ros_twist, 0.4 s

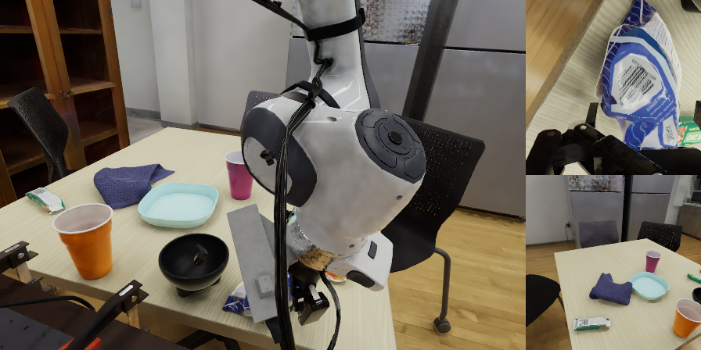R 373 -269 43, 34 30 -89, 68 58 45, 88. Camera -2 -345 421, 86 28 -43, 33 -94 5

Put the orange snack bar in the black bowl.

twist: {linear: {x: -0.031, y: -0.026, z: 0.083}, angular: {x: -0.02, y: 0.00, z: 0.02}}
gripper: {position: 0.088}
